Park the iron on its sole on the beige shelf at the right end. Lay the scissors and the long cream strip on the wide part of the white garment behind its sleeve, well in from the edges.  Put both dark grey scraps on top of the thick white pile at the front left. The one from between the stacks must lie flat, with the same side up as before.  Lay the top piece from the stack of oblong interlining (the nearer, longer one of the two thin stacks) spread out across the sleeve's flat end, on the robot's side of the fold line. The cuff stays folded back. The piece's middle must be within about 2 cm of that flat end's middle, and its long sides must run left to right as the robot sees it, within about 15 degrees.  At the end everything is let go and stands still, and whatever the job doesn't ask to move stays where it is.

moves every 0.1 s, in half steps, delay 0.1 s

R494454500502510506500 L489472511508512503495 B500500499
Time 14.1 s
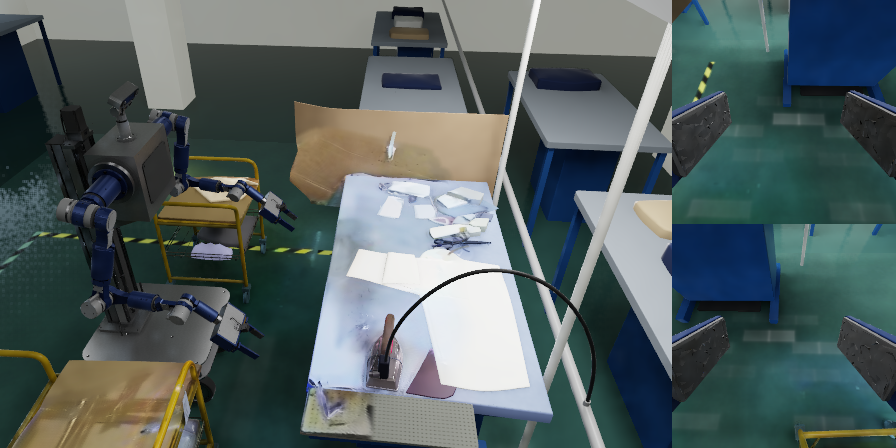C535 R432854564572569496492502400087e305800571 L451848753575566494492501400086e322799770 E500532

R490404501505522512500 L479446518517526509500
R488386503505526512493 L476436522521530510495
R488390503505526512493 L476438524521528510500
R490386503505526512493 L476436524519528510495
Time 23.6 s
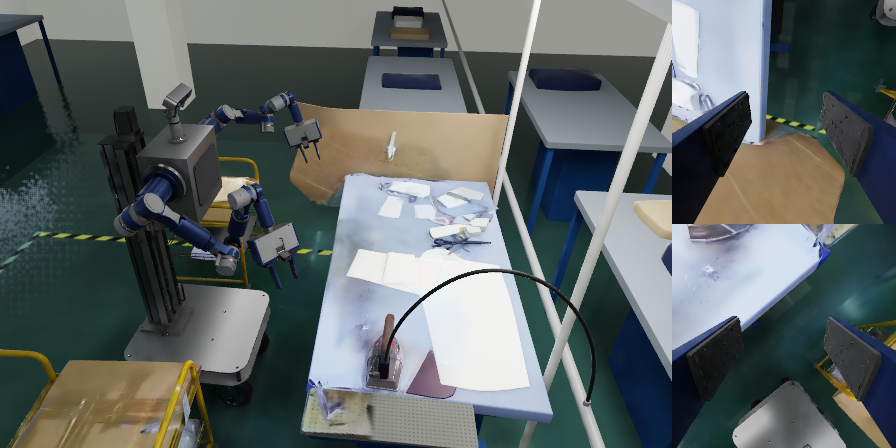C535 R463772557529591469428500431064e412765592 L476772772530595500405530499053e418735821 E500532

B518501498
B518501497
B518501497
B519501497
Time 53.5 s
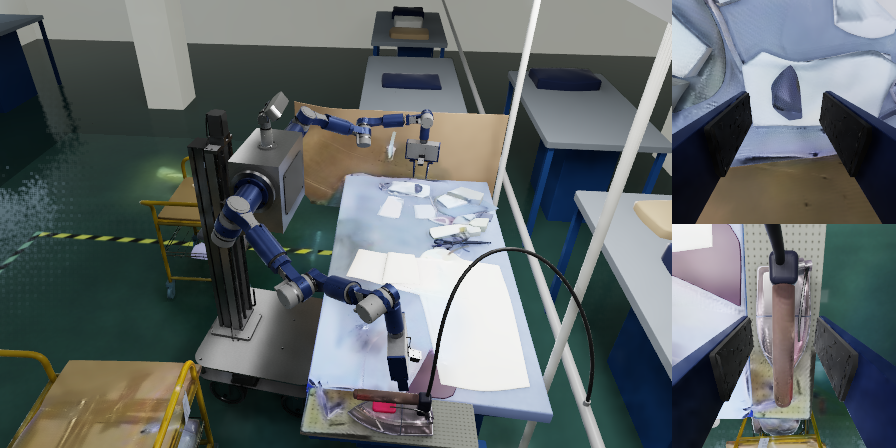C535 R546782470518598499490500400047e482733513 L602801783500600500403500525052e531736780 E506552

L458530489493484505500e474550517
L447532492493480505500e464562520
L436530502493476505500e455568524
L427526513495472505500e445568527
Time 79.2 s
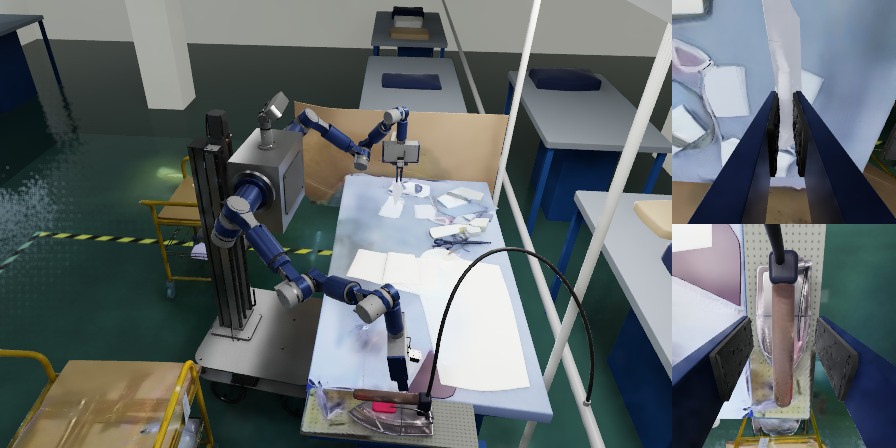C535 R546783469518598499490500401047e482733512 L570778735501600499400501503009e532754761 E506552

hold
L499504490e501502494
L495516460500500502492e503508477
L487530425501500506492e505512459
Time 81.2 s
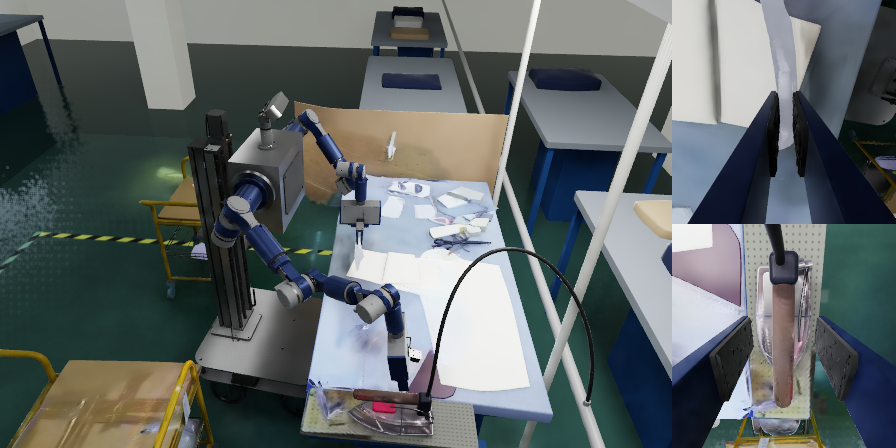C535 R547783470518598499490500400047e482733513 L524797646500600500400500503009e523758705 E506552

hold
L508510501
L514520502
L518524502500498500492e482526500
L516520502e475530495
L514520500
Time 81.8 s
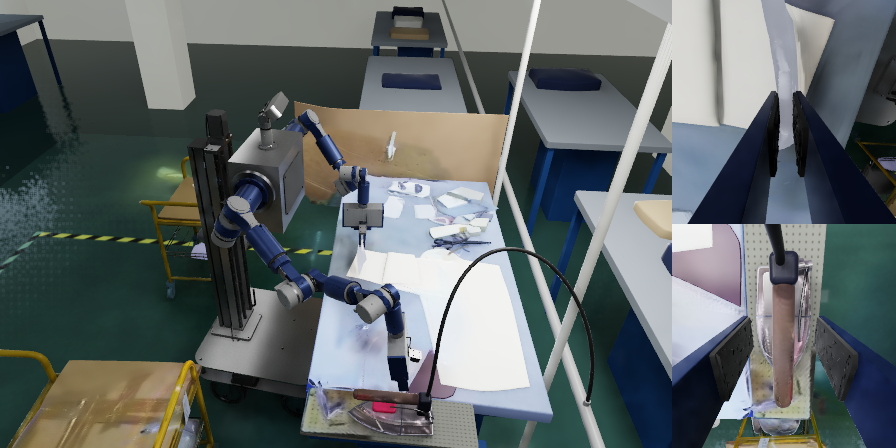C535 R547783470518598499490500400047e482733513 L527801647501600501400501502008e522761706 E506552

L518520498
L522520497
L522518499e483518496
L516514500e477522491
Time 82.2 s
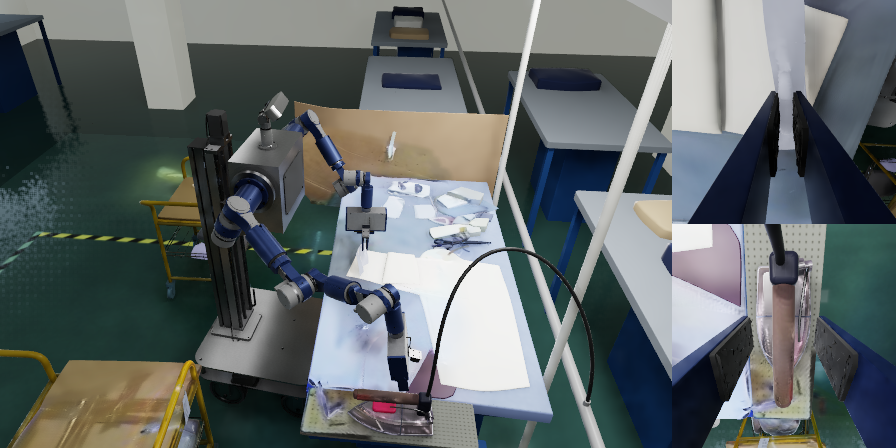C535 R547783470518598499490500400047e482733513 L531805646500600501400500502008e521763706 E506552

L510518497
L516520498
L518522498
L518522498e488514497
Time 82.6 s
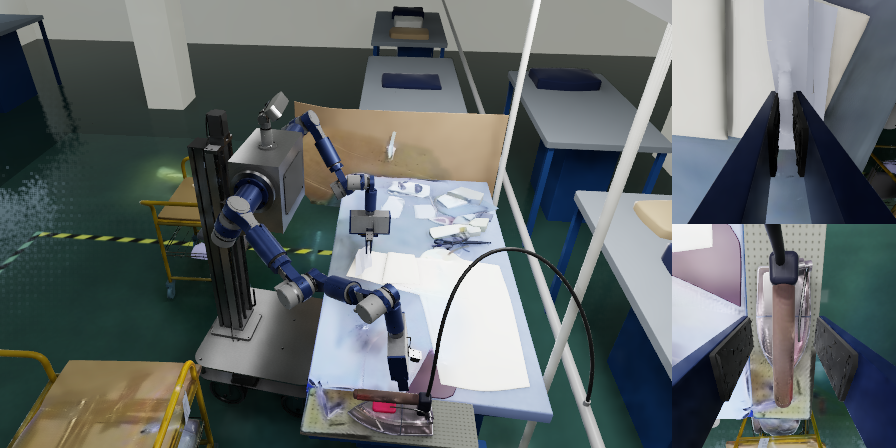C535 R547783470518598499490500400047e482733513 L533808645500600500400500503008e518765705 E506552

L516520500e483516494
L512522499
L514524498
L514524498
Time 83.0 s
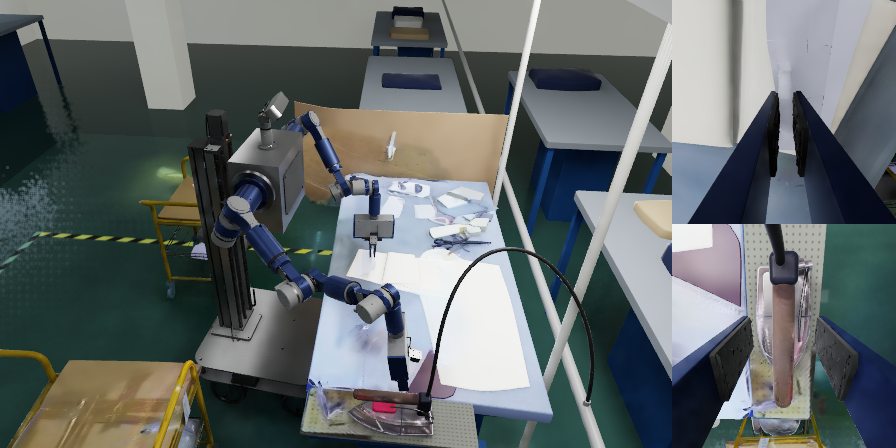C535 R547783470518598499490500400047e482733513 L537813645500600501400500502008e517767705 E506552

L514524498
L510518499e485512496
L508520499e481516494
L506524499
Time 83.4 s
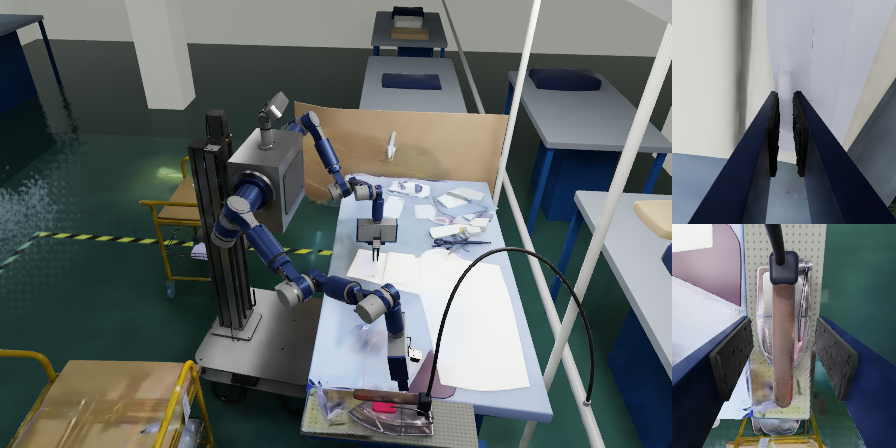C535 R547783470518598499490500400047e482733513 L540818646501600501400501502008e516768705 E506552

L506522499
L506518499
L506514499
L502506500500500500517e490508497
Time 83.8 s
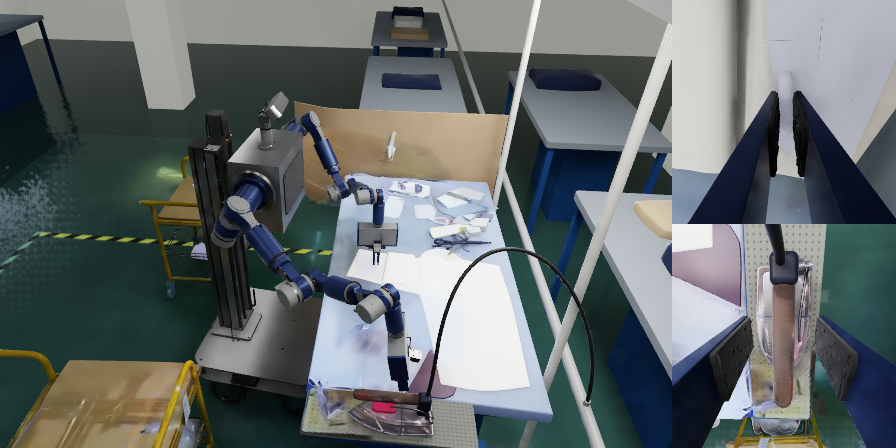C535 R547783470518598499490500400047e482733513 L541822644500600500400500502008e514769705 E506552

L500502500500500500517e489506495
L498502500500500500508
hold
hold
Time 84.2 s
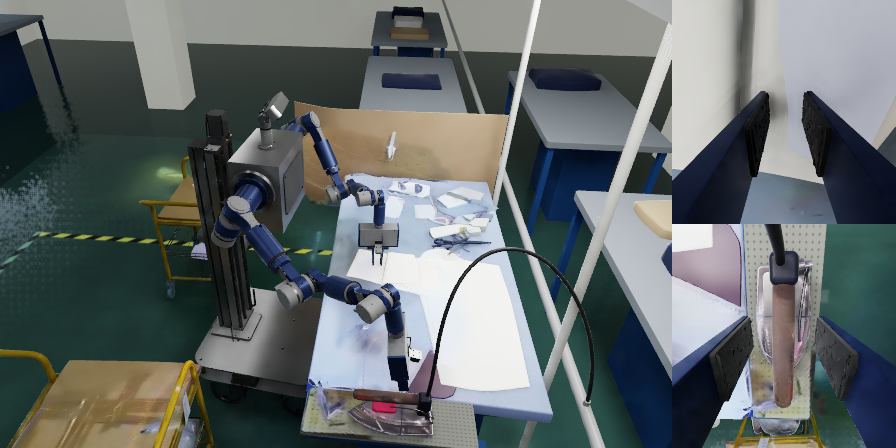C535 R547783470518598499490500400047e482733513 L542823645501600501400501502024e513770705 E506552

hold
L500484500
L500470500
L500438500500500500506
L502410500498500500506
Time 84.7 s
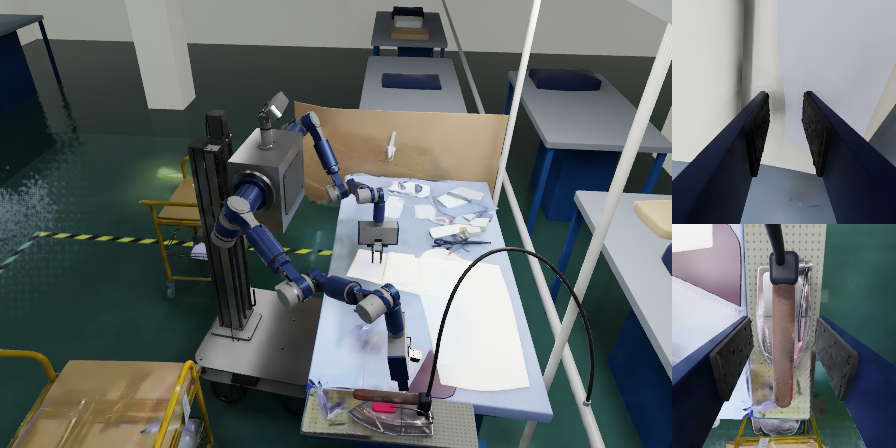C535 R547783470518598499490500400047e482733513 L542818646500600501400500502026e514768703 E506552

L502398498498500500509
L500402500500500500507
L500442498
L500484498
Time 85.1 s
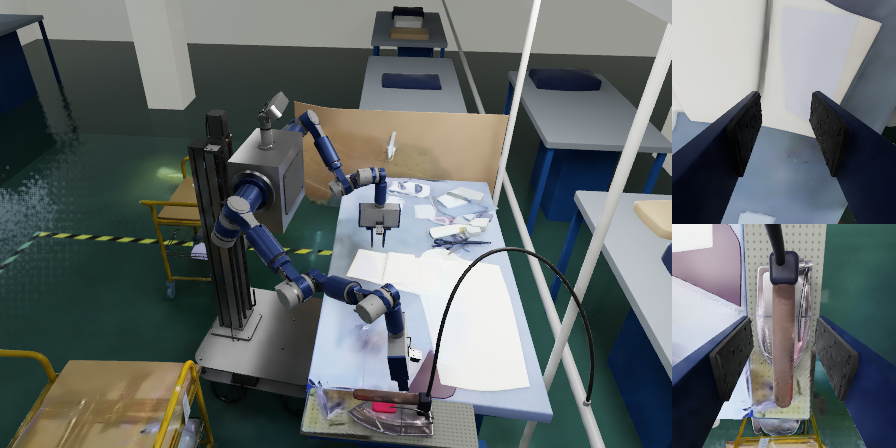C535 R547783470518598499490500400047e482733513 L542800646500600501400500502037e517761699 E506552

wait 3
B505499496
B510498492
B515497488
B518496486
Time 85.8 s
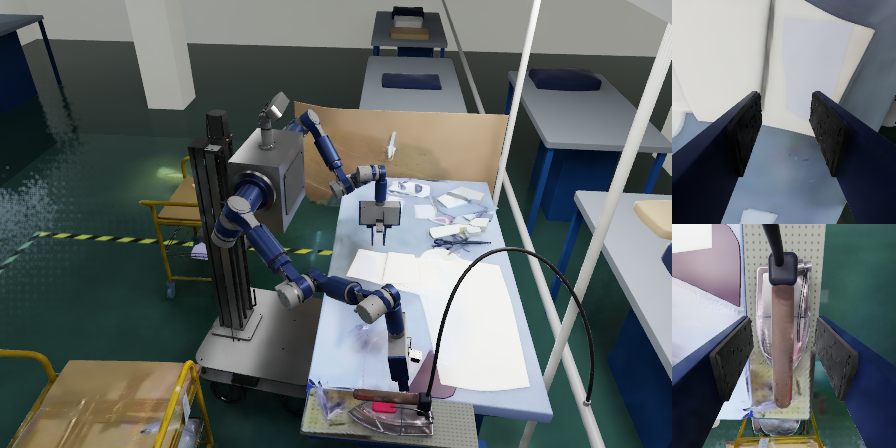C535 R547783469518598499490500401047e483733512 L542797644500600500400500503037e518759697 E506552

B519495485
B518495485
B518495485
B518495485
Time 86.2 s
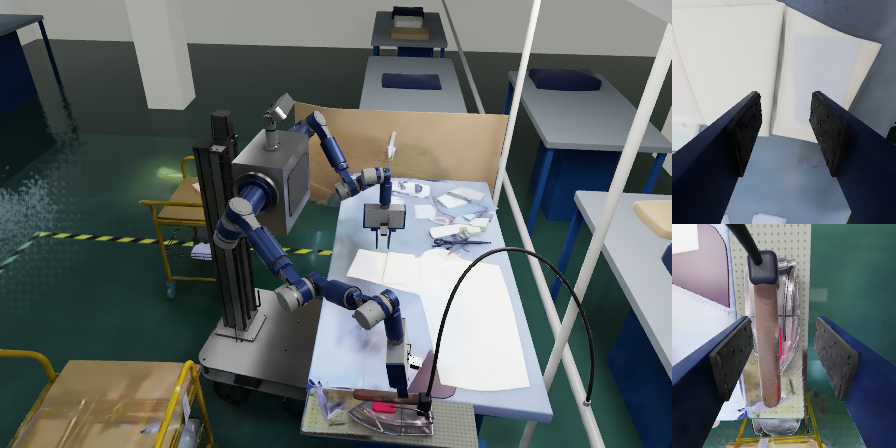C535 R546783463518598498487500401047e483733508 L546797639500600500400500506037e524759692 E506552

B518496485
B518496485
B518496485
B518495485
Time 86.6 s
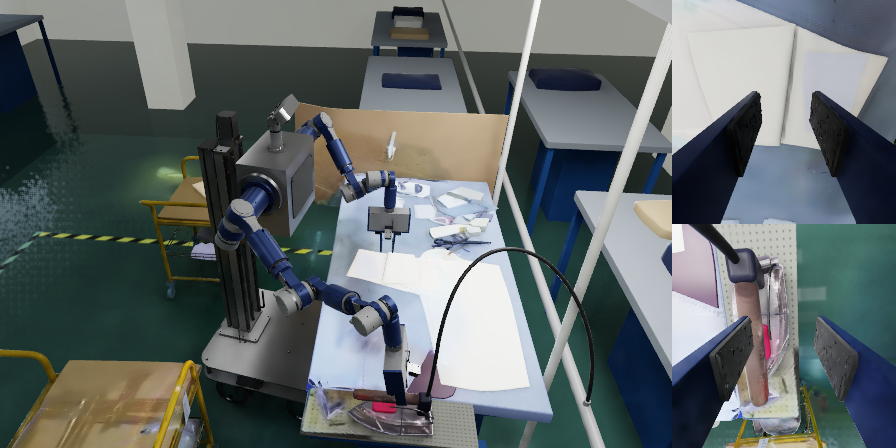C535 R544783458517598497484500401047e483733505 L550797633500600500400500509037e529759687 E506552

B518495486
B518495486
B519495485
B519496485
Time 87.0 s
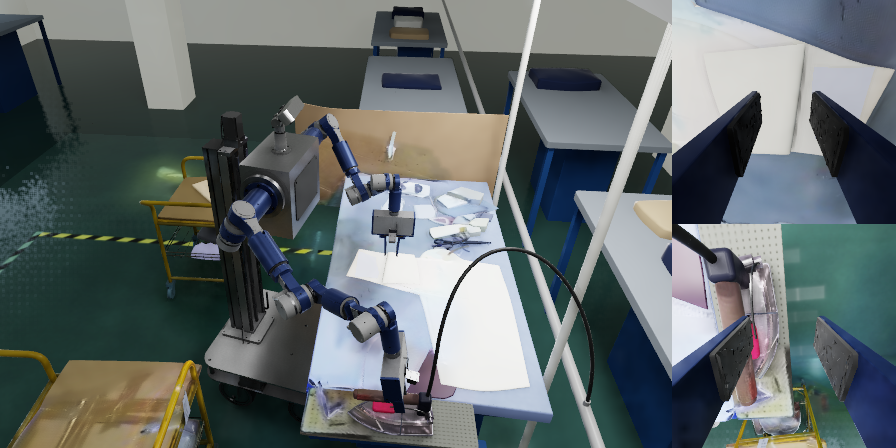C535 R543783452517598497481500402047e483733501 L553797627500600500401500511037e534759682 E506552

B519496485
B518496485
B518495485
B518495485
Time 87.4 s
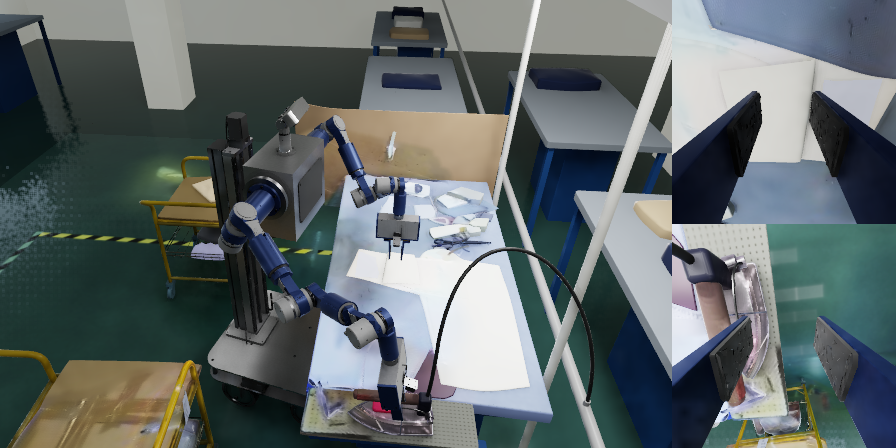C535 R541783447517598496478500402047e482733497 L557797621500600500401500514037e539759677 E506552

B518495485
B518495485
B518496485
B518496485
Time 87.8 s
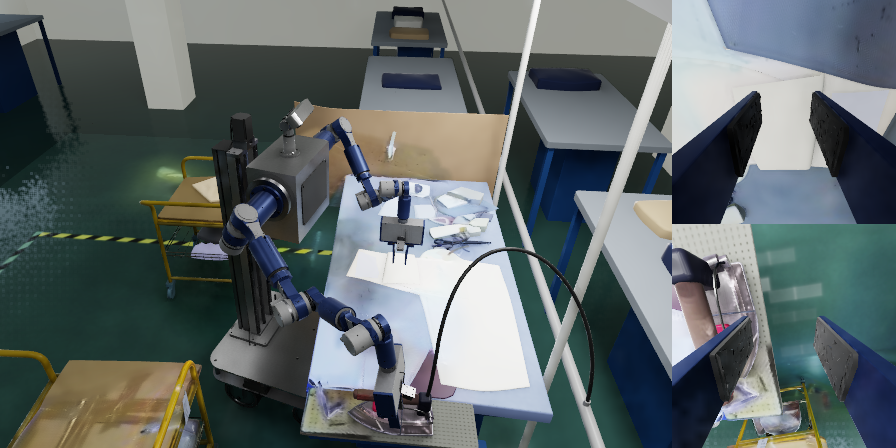C535 R539783442517598496476500403047e482733494 L560797616500600500401500517037e544759672 E506552

B518496485
B519495485
B519495485
B519495485
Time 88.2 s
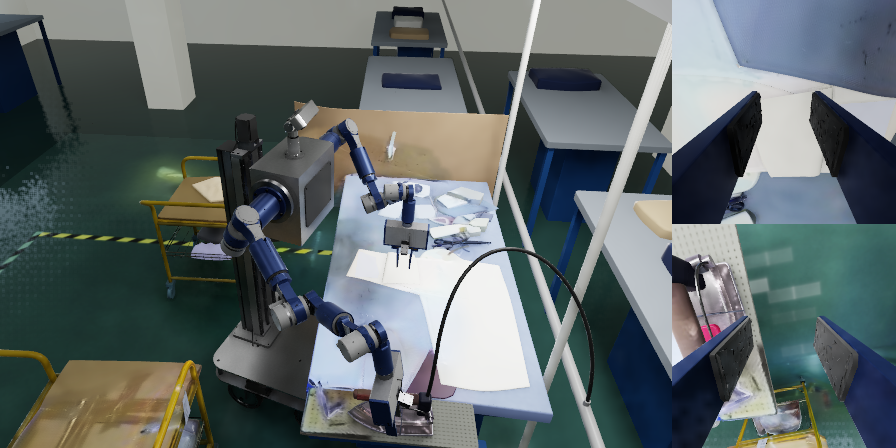C535 R537783436517598495472500404047e481733490 L563797609500600500402500520037e549759666 E506552

B518496485
B518496485
B518496485
B513497490
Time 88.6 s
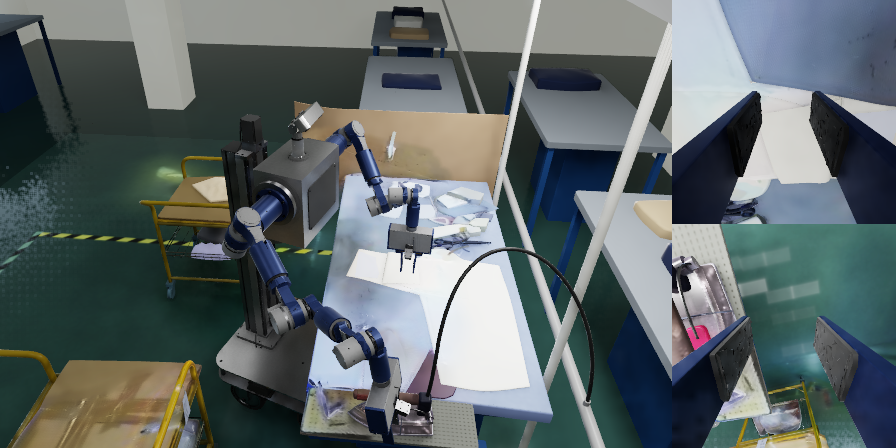C535 R535783432517598495470500405047e481733487 L566797604500600500403500523037e553759661 E506552

B509497494
hold
hold
hold
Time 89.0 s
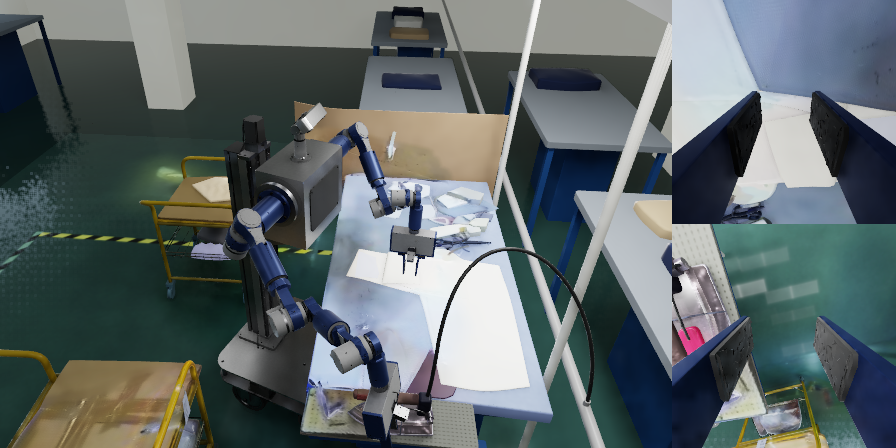C535 R534783428517598495468500405047e480733484 L568797600500600500403500525037e556759657 E506552

hold
L506500500497496499500e501502502
L525500499494484500500e500508506
L549500501488466502500e500514511
L575502509484452502500e498522518
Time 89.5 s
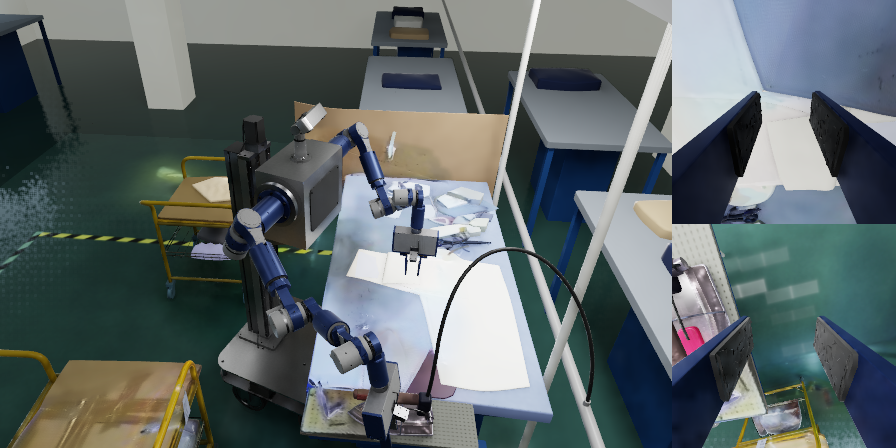C535 R533783428517598495468500405047e480733484 L571797600500600496401500516037e556761658 E506552

L600506524479438501500e498530524
L619512546479424501500e496534529
L632520576481416500500e494536532
L637530610485410501500e491536535
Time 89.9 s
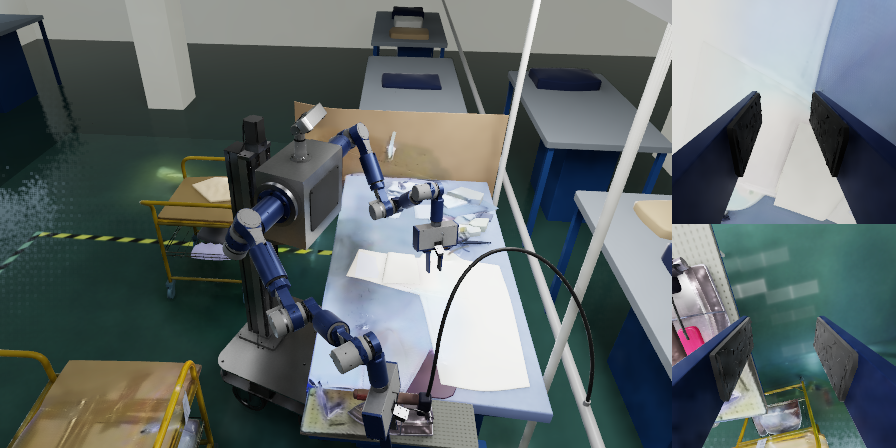C535 R533783428517598495468500405047e480733484 L593799607505598482406498466037e555767663 E506552

L632540642490406502500e491534533
L619546670496404499500e487536534
L592548686499410498500e486532533
L566548695503416497500e484530531
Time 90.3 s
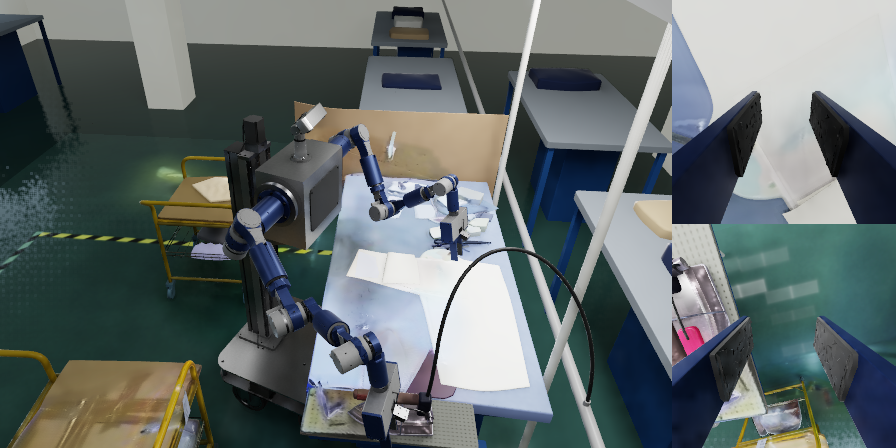C535 R533783428517598495468500405047e480733484 L620807638518597484450495414037e553774670 E506552

L540544688506424500500e484526527
L518536662506436500500e488520521
L504526624506454500500e488516515
L497516573504474501500e493508509
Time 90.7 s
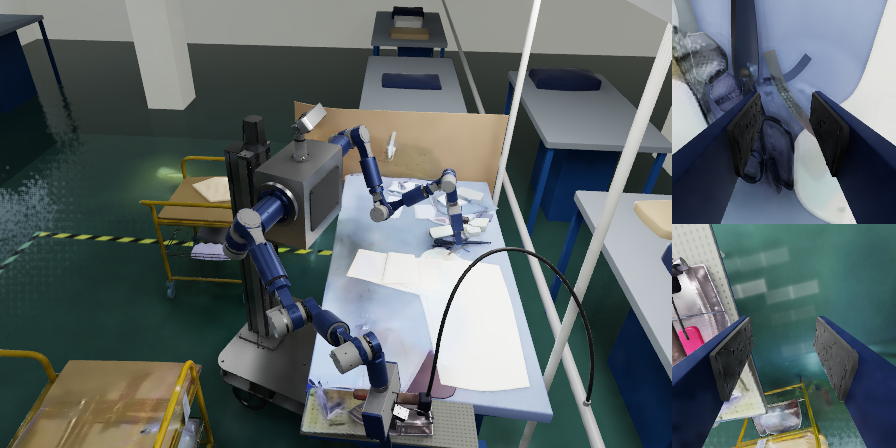C535 R533783428517598495468500405047e480733484 L628815675524597499500499400037e550779675 E506552

L499504526502490499500e497504503
L499500504
hold
hold
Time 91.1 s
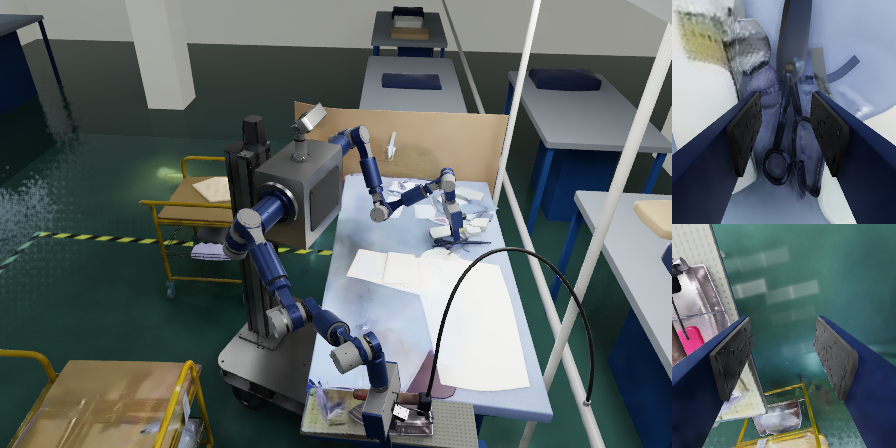C535 R533783428517598495468500405047e480733484 L627816682524597502509500400037e550780676 E506552

hold
L502504499
L504508499
L504508499
L504508499
L504508499
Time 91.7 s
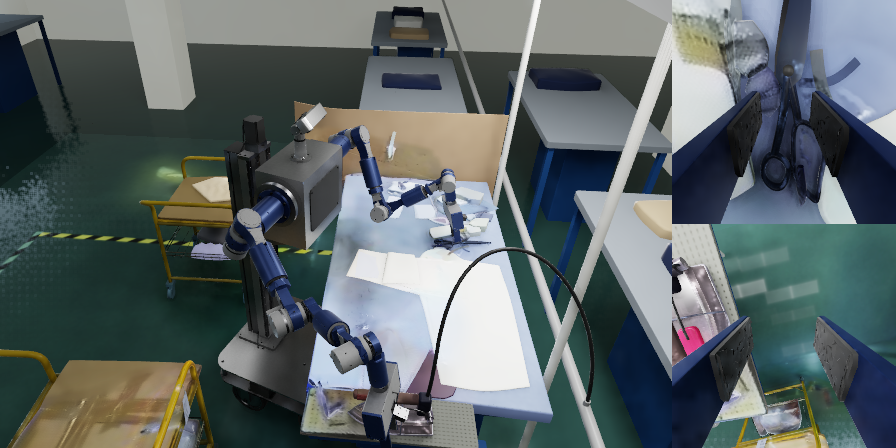C535 R533783428517598495468500405047e480733484 L628817681524597502508500400037e550780677 E506552

L502504499
L502504499
L501508497
L501508497
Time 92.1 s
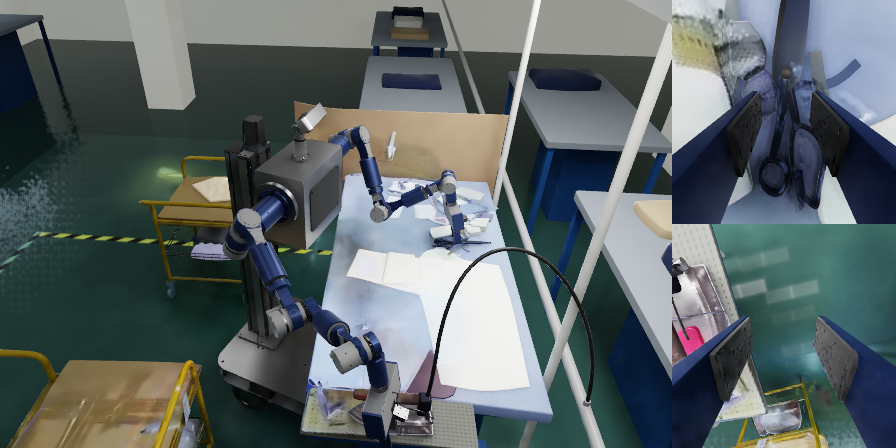C535 R533783428517598495468500405047e480733484 L629819681524597502508500400037e549780677 E506552

L502508499
L502506499
L500506500
L500508500
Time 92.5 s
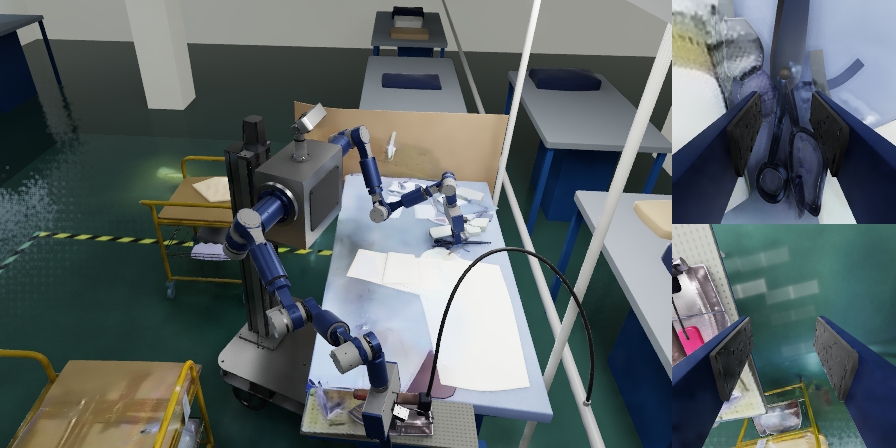C535 R533783428517598495468500405047e480733484 L629820681524597502508500400037e549780677 E506552

L500510500
L500510500
L500508500
L500508500
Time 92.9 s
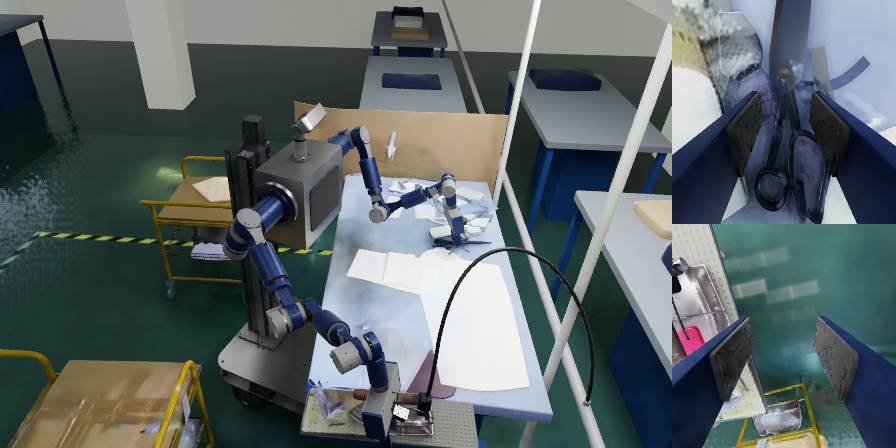C535 R533783428517598495468500405047e480733484 L629822681524597502508500400037e548781677 E506552

L500506500
L500500500
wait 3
L500498500
L498498501
L498498501500498500463
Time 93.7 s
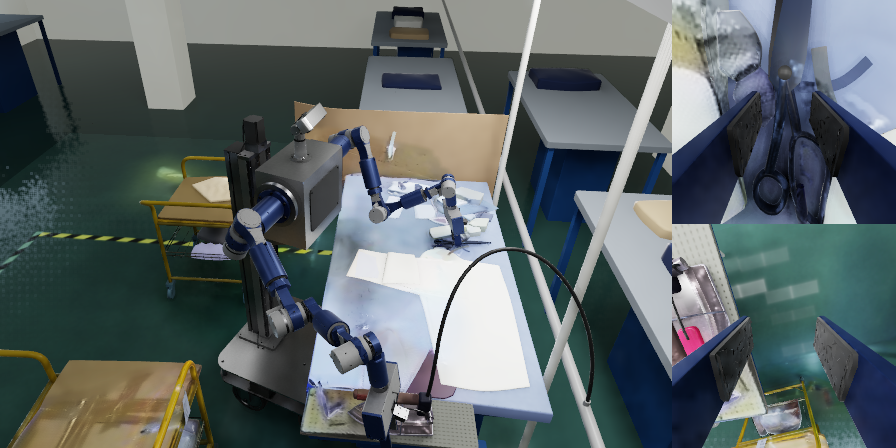C535 R533783428517598495468500405047e480733484 L629822681525597502508500400037e548781677 E506552

L500498500500498500463
L500500500500500500482
L500500500500500500482
L500500500500500500482
L500484500
L500470500
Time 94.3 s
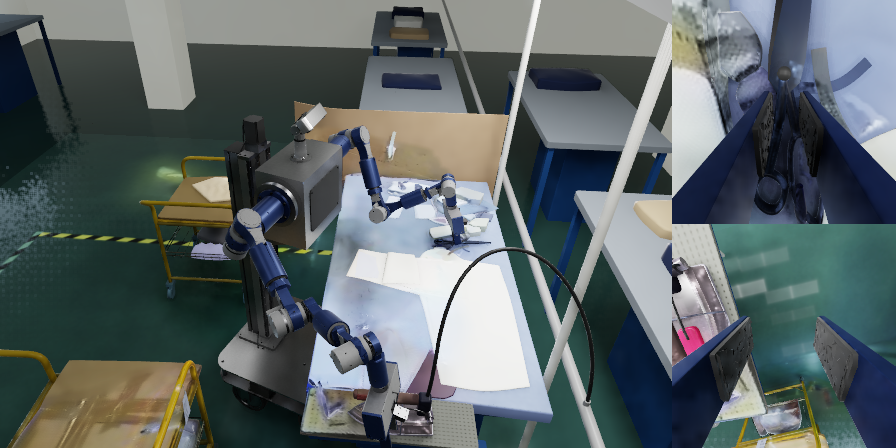C535 R533783428517598495468500405047e480733484 L629822681524597502509500400019e549781677 E506552

L500444500
L502422499
L504450499
L502488499
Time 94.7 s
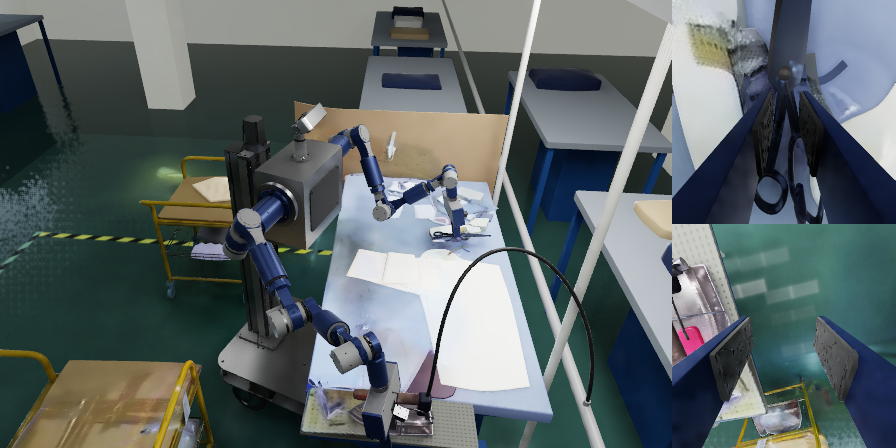C535 R533783428517598495468500405047e480733484 L628811680523597502509500400019e552777675 E506552

hold
hold
hold
L506498487500508500490e502498499
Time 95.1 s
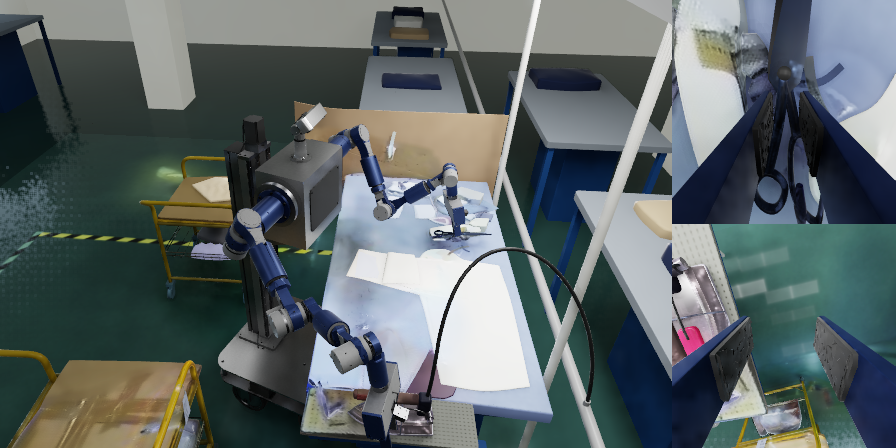C535 R533783428517598495468500405047e480733484 L628811681523597502509500400019e553777675 E506552

L518496449501530497490e506496500
L525494399501558496490e513494500
L519496357501582496490e517490500
L504500333501596496490e522486501
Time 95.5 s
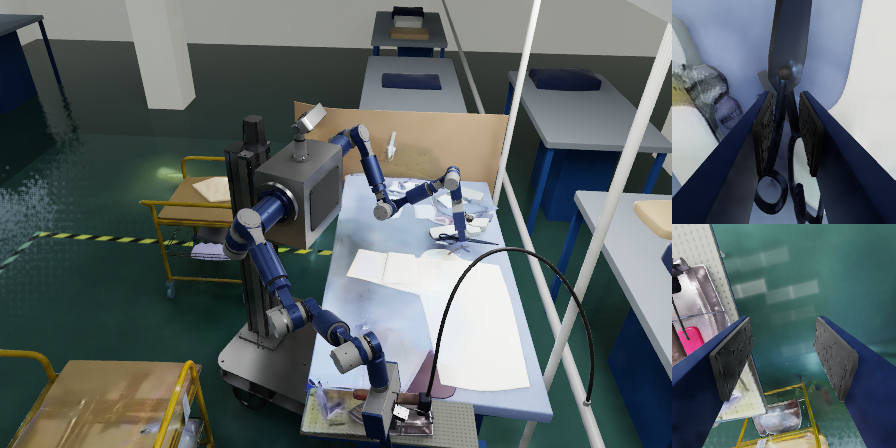C535 R533783428517598495468500405047e480733484 L632810666524597495478501403019e555775675 E506552

L481506322501604496490e523484500
L457514328502606499490e523482498
L436524347503600501490e523480498
L426530376503588503490e519484500
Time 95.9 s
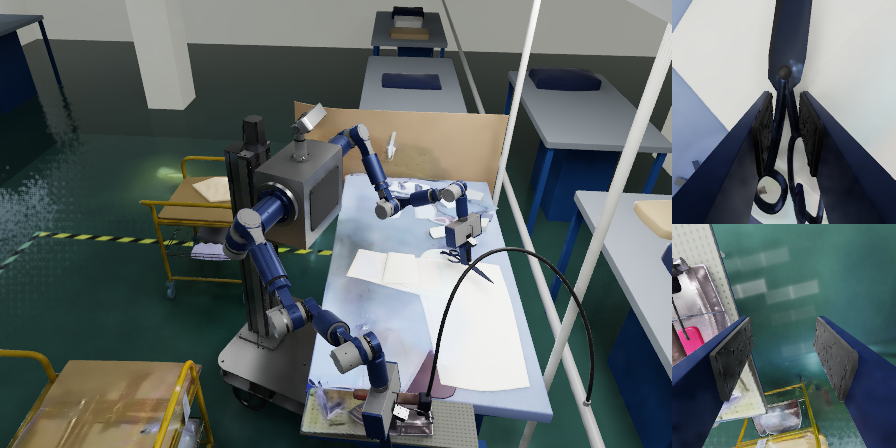C535 R533783428517598495468500405047e480733484 L626813629515597479416502446019e559772675 E506552

L426530408501574504490e516486498
L440524439501554504490e513490500
L463516469501532504490e508494499
L488506490501512502490e504496499
